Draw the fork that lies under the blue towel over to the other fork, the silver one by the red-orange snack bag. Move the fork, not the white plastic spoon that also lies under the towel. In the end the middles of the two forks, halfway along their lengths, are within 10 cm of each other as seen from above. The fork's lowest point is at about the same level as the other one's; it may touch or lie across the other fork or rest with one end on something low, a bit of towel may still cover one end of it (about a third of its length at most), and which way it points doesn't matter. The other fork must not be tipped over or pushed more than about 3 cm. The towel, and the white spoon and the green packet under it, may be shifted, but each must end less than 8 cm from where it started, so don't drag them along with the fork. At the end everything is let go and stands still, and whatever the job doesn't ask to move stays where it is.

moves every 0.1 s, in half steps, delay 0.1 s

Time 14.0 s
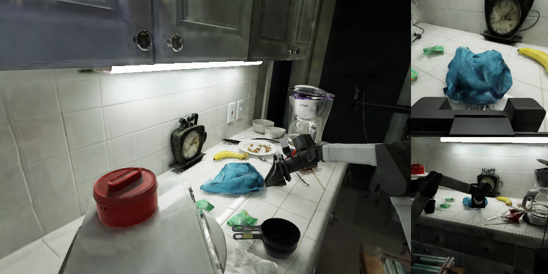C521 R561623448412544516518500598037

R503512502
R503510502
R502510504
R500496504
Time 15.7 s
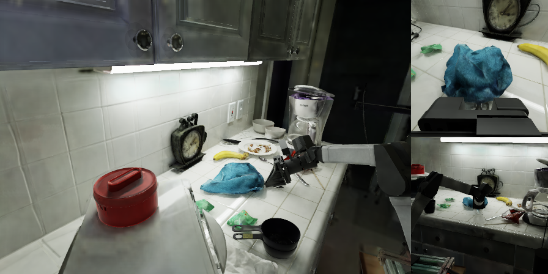C521 R562625448413546517519502598013

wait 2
R500492500502498501490
R500488500503496499490
R506480499502496497490
R510474499503496492490
R518466502504498486490
R524460510506498483490
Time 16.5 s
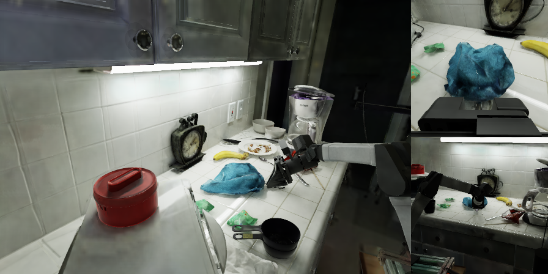C521 R563625445414550513519506598012

R534454517511498479490
R540450523516498475490
R546448521519496474490
R552446523520496475490
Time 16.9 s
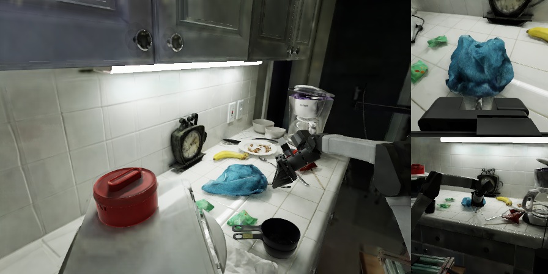C521 R568623442422562508518511598012

R558444524520496475490
R564442526519496477490
R569444526520496479490
R570446524522496480490
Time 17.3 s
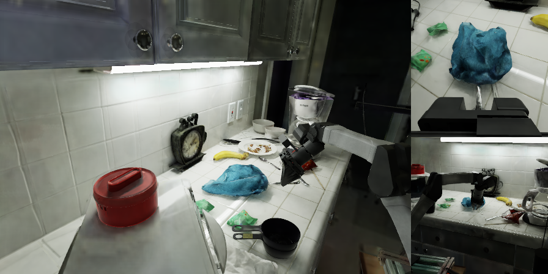C521 R576619440432573505518510598012

R574452520521496485490
R577456517519496488490
R558462517518496494490
R552460518519496500490
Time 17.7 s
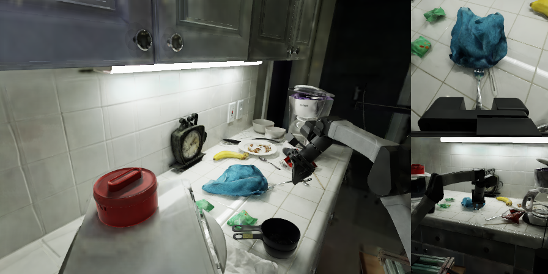C521 R587618440440580504518508598012

R546460512518496502490
R548460506517496503490
R544460501514498504490
R537456497514498504490
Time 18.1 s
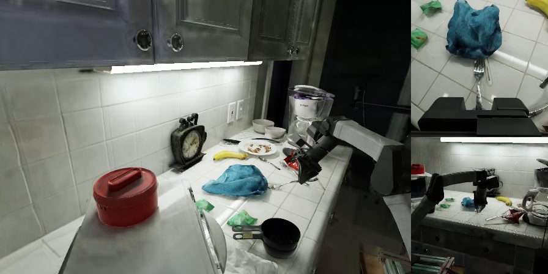C521 R594619442441580505518507598012

R531450496517496503490
R528446496517496503490
R527446498517498503490
R528446496516498505490
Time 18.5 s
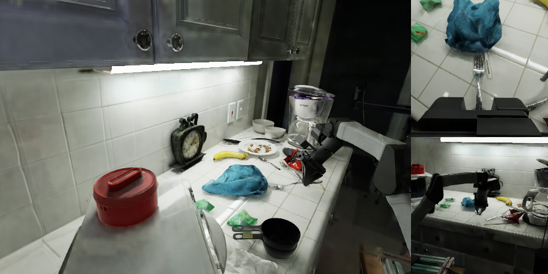C521 R597620441441581505517507598012

R526444495516498505490
R524444496516498505490
R517444496516498505490
R509442496516498505490
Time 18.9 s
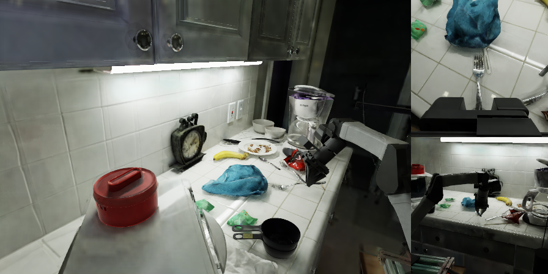C521 R600621441441581505518507598012

R508442495516498505490
R507442497516498505490
R508442495516498505490
R506448499516498505490
